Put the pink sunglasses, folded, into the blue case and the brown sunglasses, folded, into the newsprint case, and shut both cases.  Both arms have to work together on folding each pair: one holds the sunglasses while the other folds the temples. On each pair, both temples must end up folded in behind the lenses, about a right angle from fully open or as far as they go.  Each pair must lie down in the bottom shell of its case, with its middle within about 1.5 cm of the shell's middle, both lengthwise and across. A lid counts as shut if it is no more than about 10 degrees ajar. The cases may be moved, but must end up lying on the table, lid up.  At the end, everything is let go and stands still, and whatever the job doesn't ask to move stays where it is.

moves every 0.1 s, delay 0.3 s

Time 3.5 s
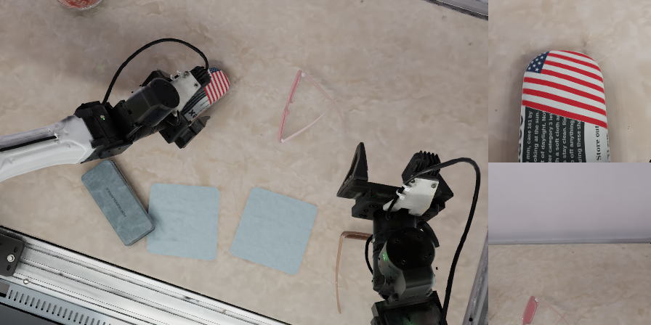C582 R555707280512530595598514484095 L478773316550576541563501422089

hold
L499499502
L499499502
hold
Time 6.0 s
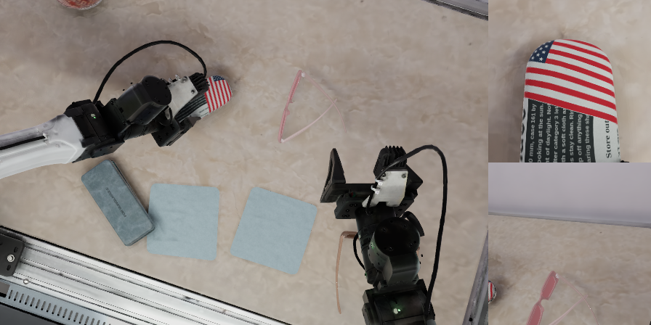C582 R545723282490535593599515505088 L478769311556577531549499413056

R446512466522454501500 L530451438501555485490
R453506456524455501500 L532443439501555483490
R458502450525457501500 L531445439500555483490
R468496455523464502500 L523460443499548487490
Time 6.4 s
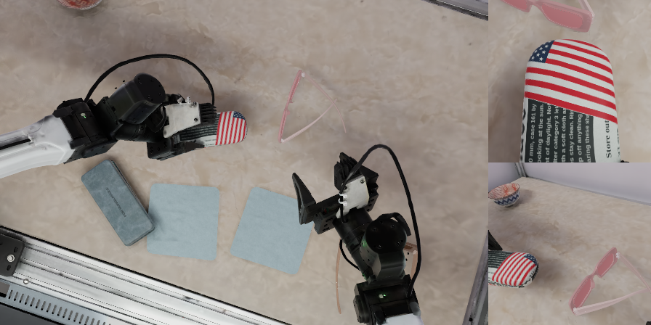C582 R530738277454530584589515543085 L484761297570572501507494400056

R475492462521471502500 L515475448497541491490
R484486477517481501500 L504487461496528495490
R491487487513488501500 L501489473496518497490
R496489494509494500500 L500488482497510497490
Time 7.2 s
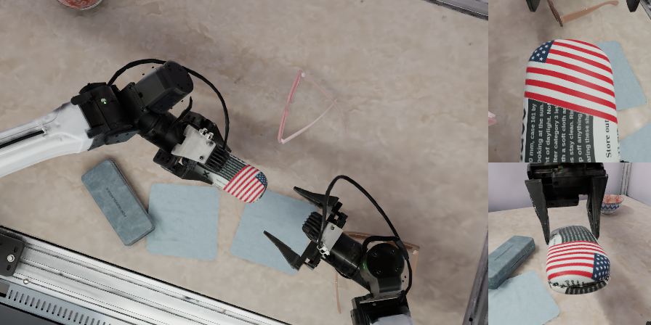C582 R517743260419512557558502582085 L493747279568561459449499414056

L504492493498503498490
L501496496
hold
L499503501
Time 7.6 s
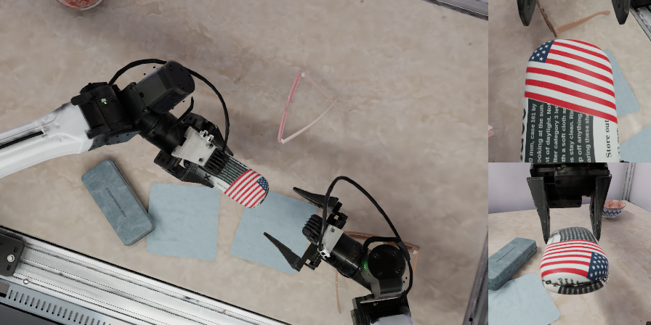C582 R517742260418510556556500583085 L494744277568558455445499416056

L500503502
L500503502
L500502502
hold
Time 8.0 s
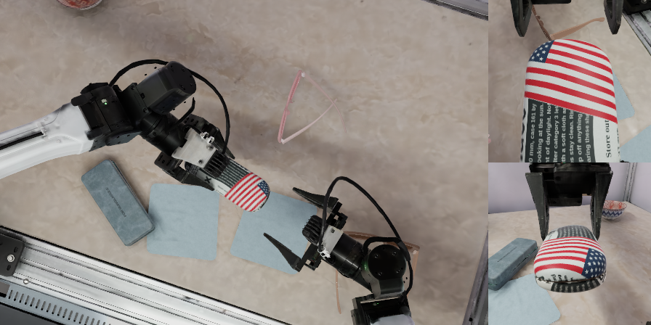C582 R517741259418510556556499583085 L494742276568557454444499417056

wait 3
R493503505
R486505510
R474506518
R465501526
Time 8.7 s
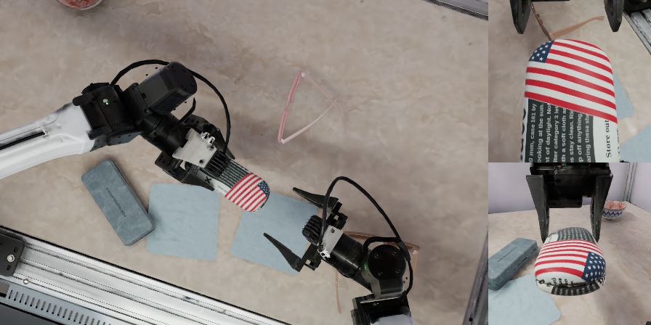C582 R517742259418510556556499583085 L494743276567558453444498417056

R468491529505503502500
R477485528506504503500
R489484520505505503500
R494484515505504503500
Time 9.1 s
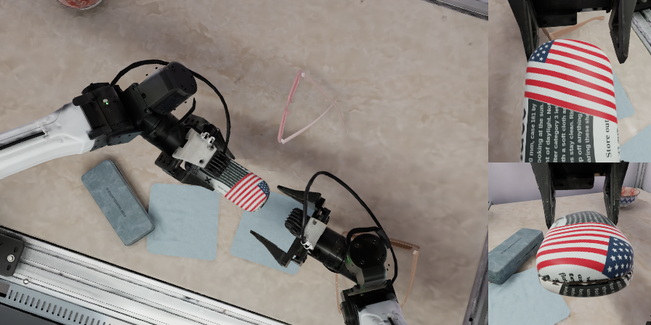C582 R509748262416515552553502585085 L494743276567558453444498417056

R496485510504503503500
R496487508503502502500
R496488508503502502500
R495488507503501502500
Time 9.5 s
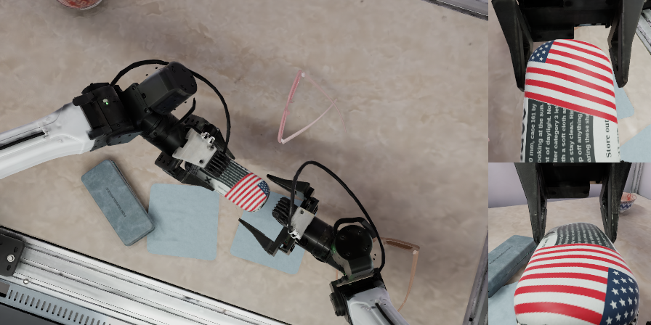C582 R506747266417513555555501583085 L494743276567558453444498417056

R496489506503501502500
R498492504
R500497502
hold
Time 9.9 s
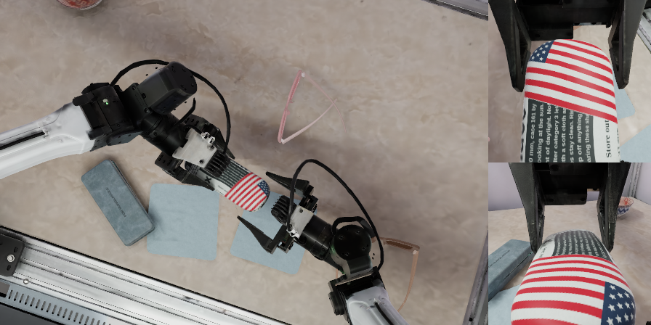C582 R505746267418512555556500583085 L494743276567558454444498417056

hold
hold
hold
hold
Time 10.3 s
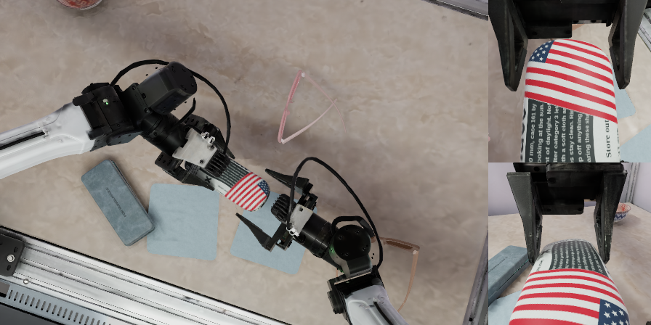C582 R505744268418510556557499583085 L494743276567558454444498417056

R500501500499500500466
R500500500500500500466
R500500500500500500477
R500500500500500500494
R500500500500500500494
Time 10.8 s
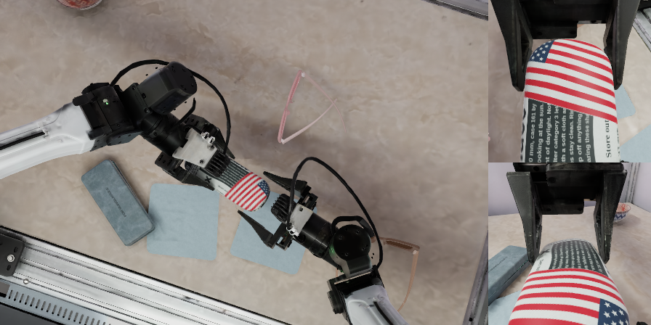C582 R505744268418510556556499583065 L494743276567558454444499417056

R500500500500500500494
R501501501503499497504
R501502501507498495500
R503504503515495489500
R504507504523493484500
R505508504529491480500
R506508505533490478500
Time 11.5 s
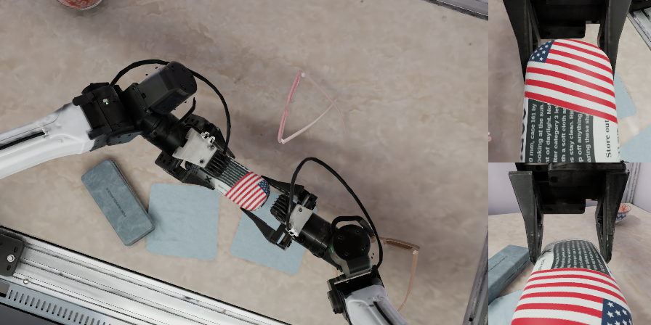C582 R505745268418510556556497583057 L494743276567558454444499417056

R506507505535489477500 L500500498
R507507506536489476500 L500499498
R507505506536489476500 L500499498
R507505507535489477500 L500500497
